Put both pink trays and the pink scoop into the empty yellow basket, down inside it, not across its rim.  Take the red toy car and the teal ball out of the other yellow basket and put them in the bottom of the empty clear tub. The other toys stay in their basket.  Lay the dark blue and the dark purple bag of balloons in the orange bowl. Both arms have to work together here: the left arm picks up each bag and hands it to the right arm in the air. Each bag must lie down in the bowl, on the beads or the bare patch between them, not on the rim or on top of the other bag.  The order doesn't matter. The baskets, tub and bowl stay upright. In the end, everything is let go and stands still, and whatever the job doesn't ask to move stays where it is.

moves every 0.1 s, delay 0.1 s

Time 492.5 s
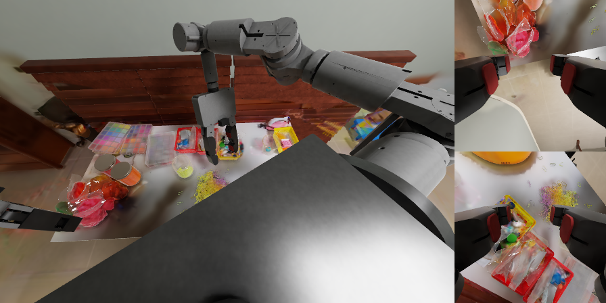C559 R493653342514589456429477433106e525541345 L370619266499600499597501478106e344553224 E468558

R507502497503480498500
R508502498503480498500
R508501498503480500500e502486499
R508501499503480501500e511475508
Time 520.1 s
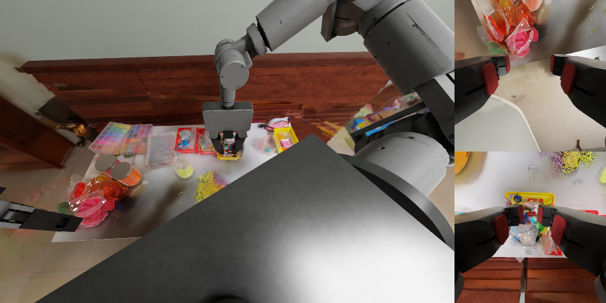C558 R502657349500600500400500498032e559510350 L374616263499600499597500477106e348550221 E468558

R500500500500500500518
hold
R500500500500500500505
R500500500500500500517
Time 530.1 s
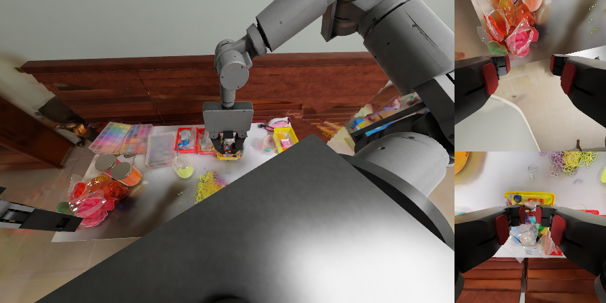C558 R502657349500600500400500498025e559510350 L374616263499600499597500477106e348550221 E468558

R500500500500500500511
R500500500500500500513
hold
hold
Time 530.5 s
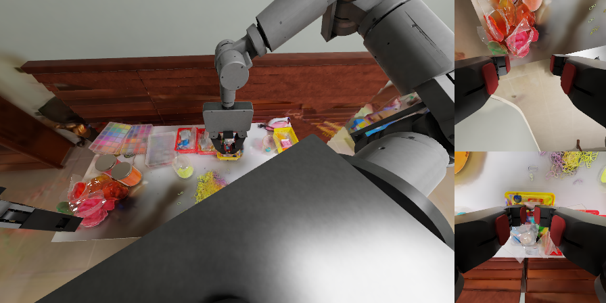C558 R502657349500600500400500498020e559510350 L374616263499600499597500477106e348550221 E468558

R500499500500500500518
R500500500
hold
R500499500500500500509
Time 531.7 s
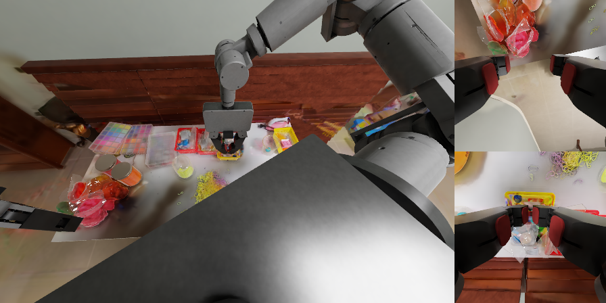C558 R502657349500600500400500498027e559510350 L374616263499600499597500477106e348550221 E468558

R500500500500500500495
hold
R500500500500500500519
hold
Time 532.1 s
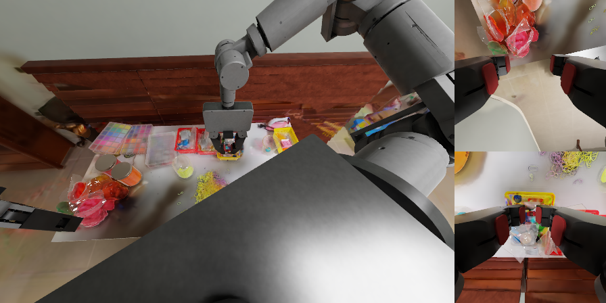C558 R502657349500600500400500498035e559510350 L374616263499600499597500477106e348550221 E468558

hold
R500500500500500500510
R500500500500500500512
hold
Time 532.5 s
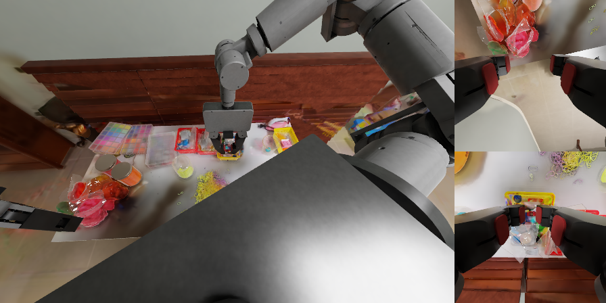C558 R502657349500600500400500498029e559510350 L374616263499600499597500477106e348550221 E468558

R500502500500500500496
R500501500500500500518
R500500500500500500508
hold
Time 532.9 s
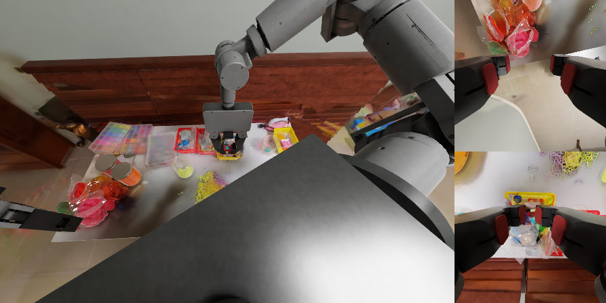C558 R502657349500600500400500498022e559510350 L374616263499600499597500477106e348550221 E468558

R500500500500500500505
R500500500500500500518
hold
hold
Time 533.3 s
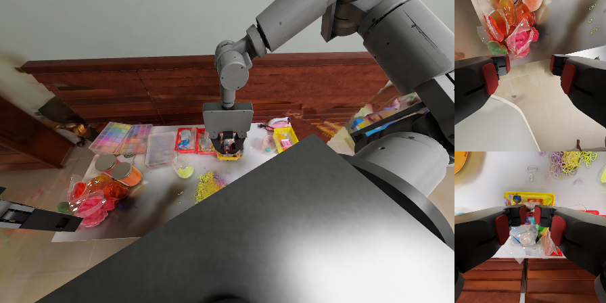C558 R502657349500600500400500498024e559510350 L374616263499600499597500477106e348550221 E468558

hold
R500500500500500500513
R500500500500500500511
hold
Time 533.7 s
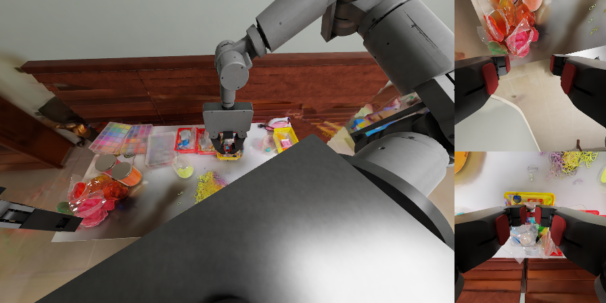C558 R502657349500600500400500498026e559510350 L374616263499600499597500477106e348550221 E468558

hold
R500500499500500500513
R500500500500500500508
hold
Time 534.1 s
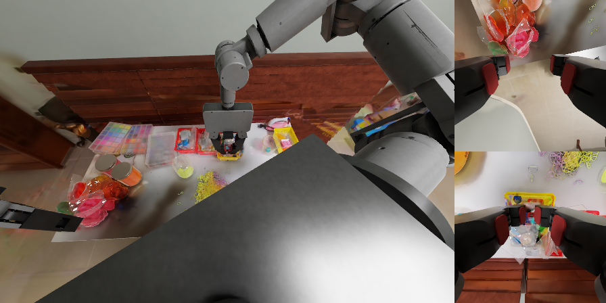C558 R502657349500600500400500498023e559510350 L374616263499600499597500477106e348550221 E468558

hold
R500500499500500500518
hold
hold
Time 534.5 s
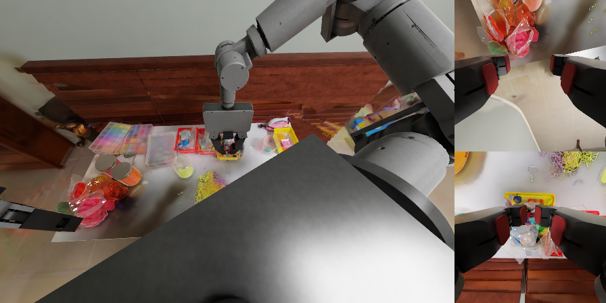C558 R502657349500600500400500498020e559510350 L374616263499600499597500477106e348550221 E468558

R500500500500500500508
R500500500500500500516
hold
hold
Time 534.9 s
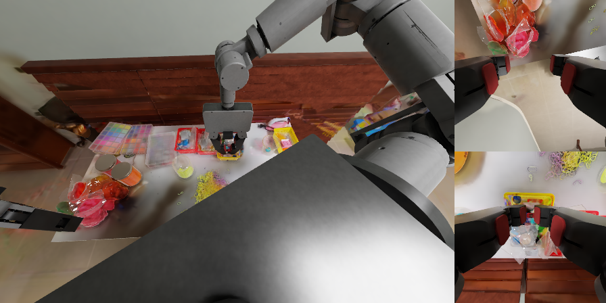C558 R502658349500600500400500498021e559510350 L374616263499600499597500477106e348550221 E468558

R500500500500500500506
R500500500500500500516
hold
hold
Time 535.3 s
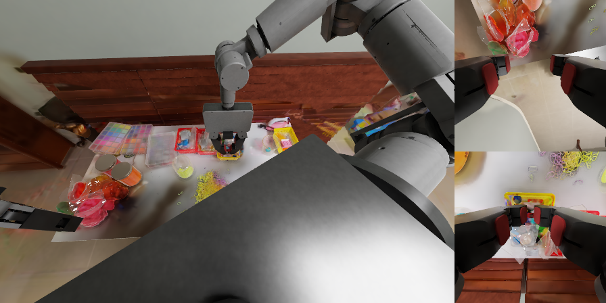C558 R502658349500600500400500498023e559510350 L374616263499600499597500477106e348550221 E468558

R500500500500500500511
R500499500500500500511
hold
hold
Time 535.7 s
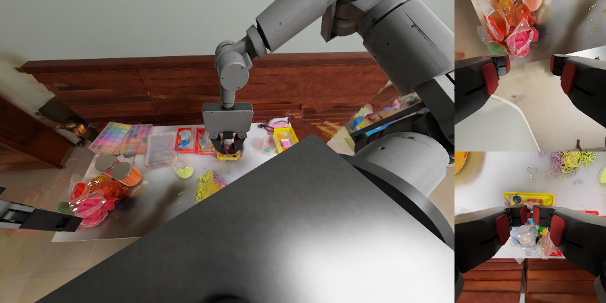C558 R502658349500600500400500498016e559510350 L374616263499600499597500477106e348550221 E468558

R500500500500500500513
R500500500500500500510
hold
hold
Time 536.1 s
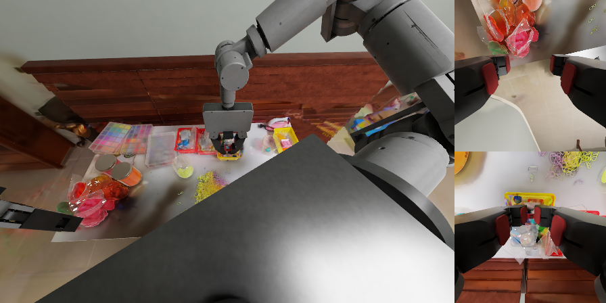C558 R502657349500600500400500498018e559510350 L374616263499600499597500477106e348550221 E468558

R500500500500500500511
R500500500500500500509
hold
hold
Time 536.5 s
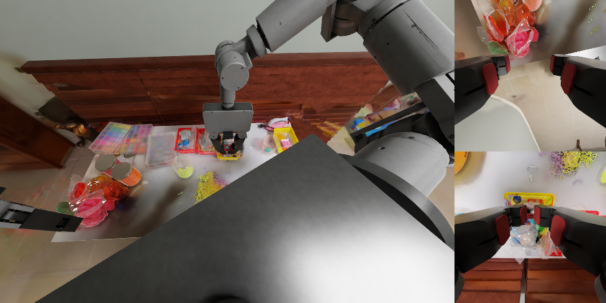C558 R502657349500600500400500498018e559510350 L374616263499600499597500477106e348550221 E468558

R500500500500500500510
R500500500500500500513
R500500500500500500476
R500500500500500500478
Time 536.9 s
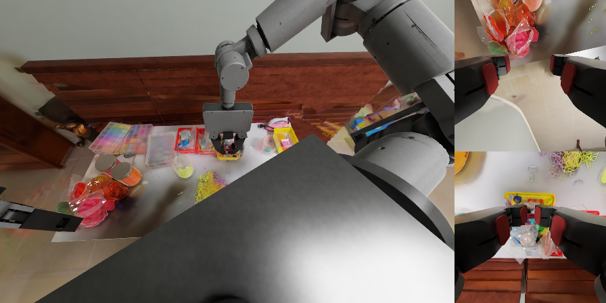C558 R502658349500600500400500498015e559510350 L374616263499600499597500477106e348550221 E468558

hold
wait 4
R500501500
R500502500
hold
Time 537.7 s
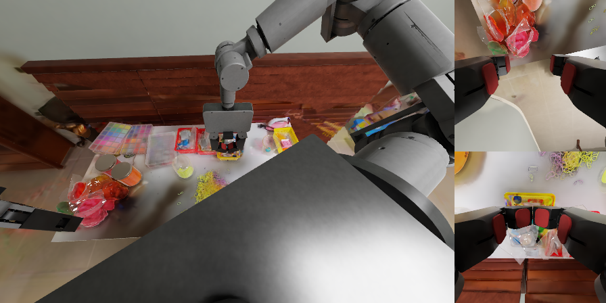C558 R502658349500600500400500498001e559510350 L374616263499600499597500477106e348550221 E468558

hold
R500501500
R500502500
R500502500
R500502500
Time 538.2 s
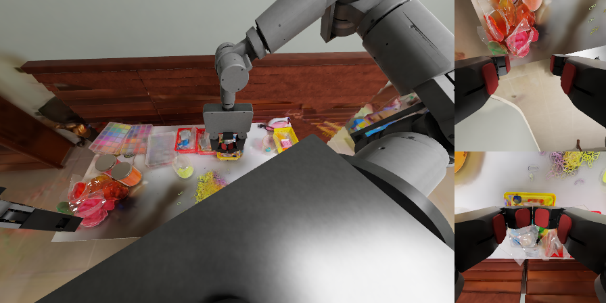C558 R502659349500600500400500498001e558510350 L374616263499600499597500477106e348550221 E468558

hold
R500501500
hold
R500501500
R500502500
R500502500
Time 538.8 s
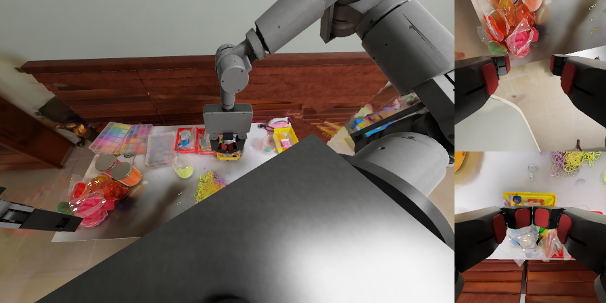C558 R502659349500600500400500498001e558511350 L374616263499600499597500477106e348550221 E468558

R500500500
R500500500
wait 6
R500498500
R500497500
R500497500
R500496500
R500495500
R500494500
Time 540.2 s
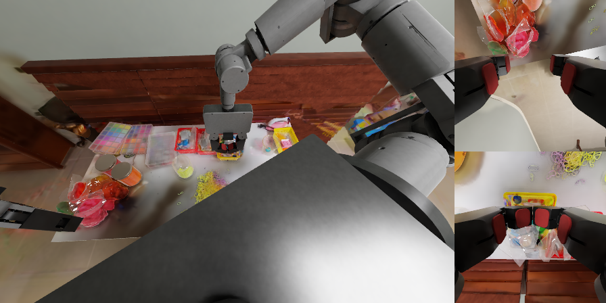C558 R502659349500600500400500498001e558511350 L374616263499600499597500477106e348550221 E468558

R500491500
R500488500
R499485500
R499483500
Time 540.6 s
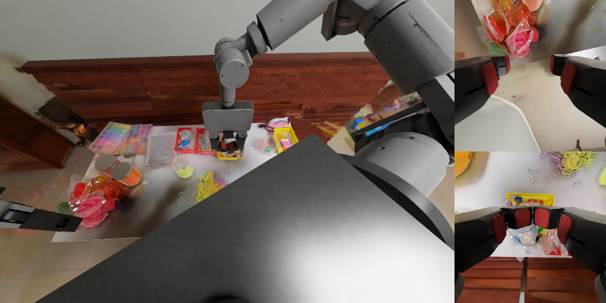C558 R502655348501600500400501497001e559509349 L374616263499600499597500477106e348550221 E468558

R500482500
R500481500
R500489500
R500497500
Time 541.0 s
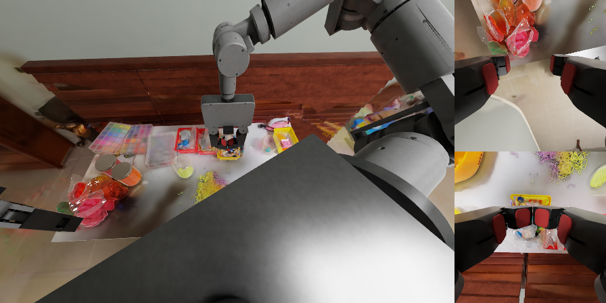C558 R502649348501600500400501497001e561506348 L374616263499600499597500477106e348550221 E468558

Re498497497
Re498496496
hold
hold
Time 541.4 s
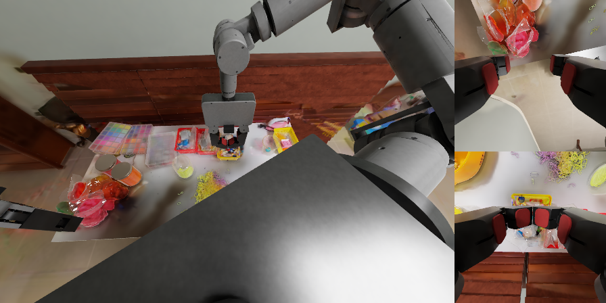C558 R503648348501600500400501498001e561505348 L374616263499600499597500477106e348550221 E468558

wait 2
R500500500500500500514
R500501500500500500510
R500501500500500500518
R500501500500500500514
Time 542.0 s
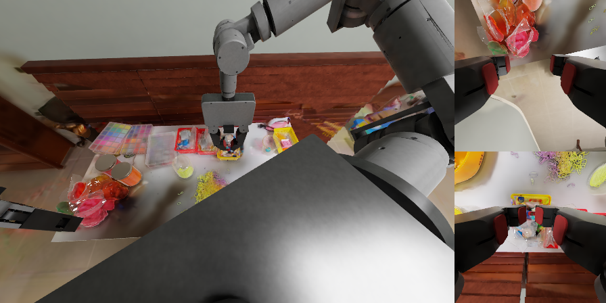C558 R502648348501600500400501498020e561505348 L374616263499600499597500477106e348550221 E468558

R500502499500500500506
R500503499500500500507
R500504499500500500517
R500504500500500500516
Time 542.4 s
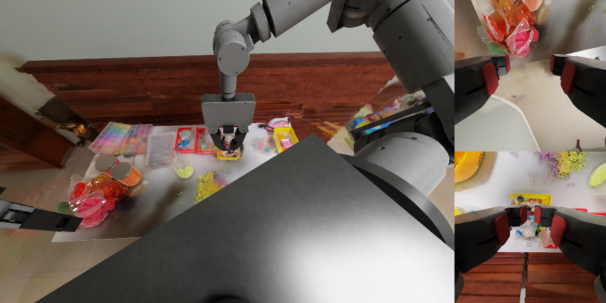C558 R502648349500600500400500498031e561505348 L374616263499600499597500477106e348550221 E468558

R500504500500500500505
R500503499500500500521
hold
R500501500500500500506
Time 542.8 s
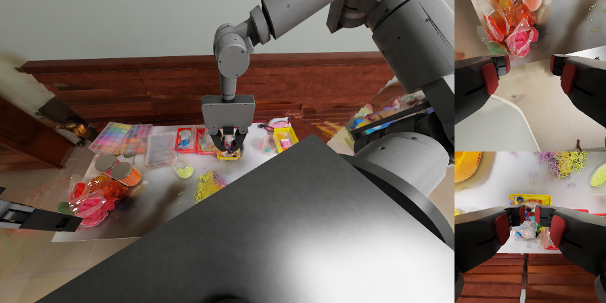C558 R502649348500600500400500498031e561505348 L374616263499600499597500477106e348550221 E468558

R500501500500500500516
hold
R500500500500500500511
R500500500500500500508
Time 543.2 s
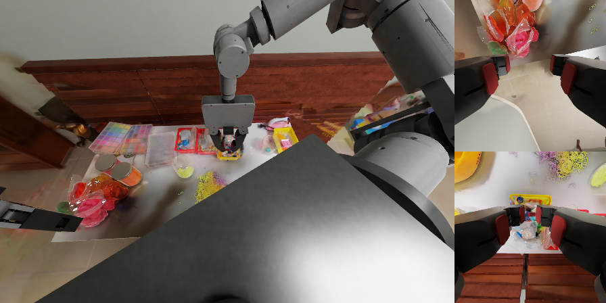C558 R502650348500600500400500498042e561505348 L374616263499600499597500477106e348550221 E468558

hold
R500500500500500500519
hold
hold
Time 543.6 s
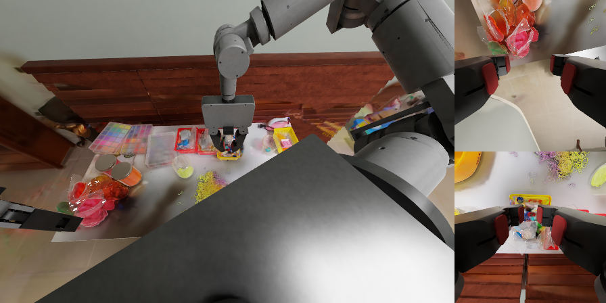C558 R502650348500600500400500498029e561505348 L374616263499600499597500477106e348550221 E468558

R500500500500500500525
hold
R500499500500500500510
R500499500500500500510
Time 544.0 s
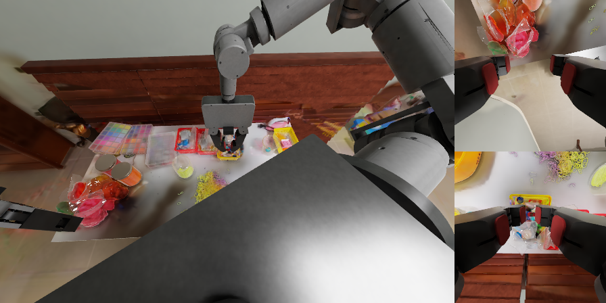C558 R502650348500600500400500498040e561505348 L374616263499600499597500477106e348550221 E468558

hold
R499500500500500501517
hold
hold
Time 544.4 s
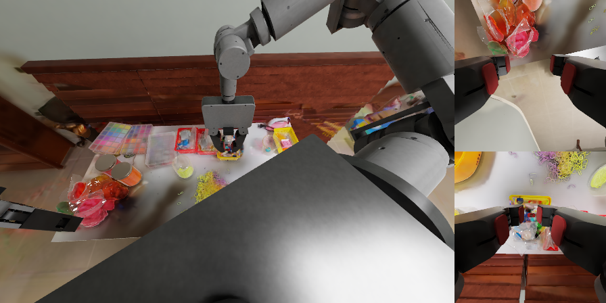C558 R502650347500600499400500497028e561505348 L374616263499600499597500477106e348550221 E468558

R500500500500500500522
hold
R500500500500500500507
R500500500500500500519
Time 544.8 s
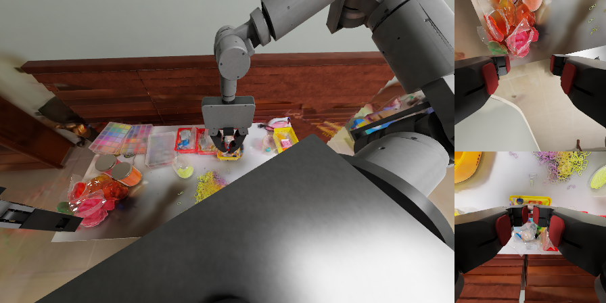C558 R502650347500600499400500497035e561505348 L374616263499600499597500477106e348550221 E468558

hold
R500500500500500500513
hold
hold
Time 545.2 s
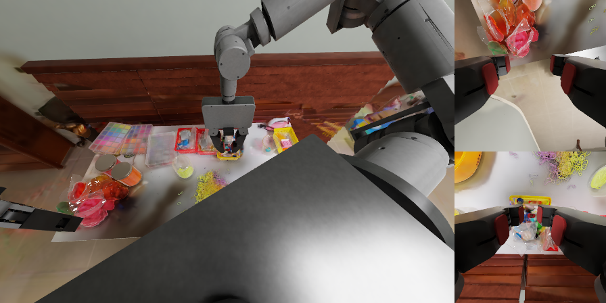C558 R502650347500600499400500497030e561505348 L374616263499600499597500477106e348550221 E468558

R500499500500500500517
R500499500500500500495
R500500500500500500505
R500500500500500500521
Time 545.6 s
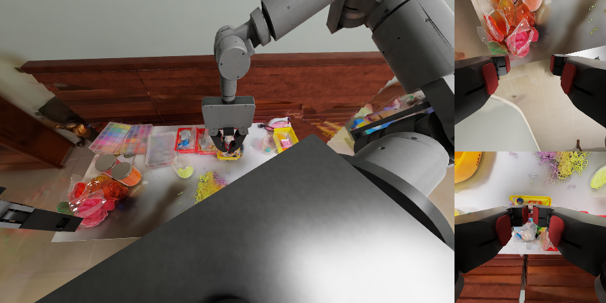C558 R502650347500600499400500497033e561505348 L374616263499600499597500477106e348550221 E468558

hold
R500500500500500500508
R500500500500500500508
hold
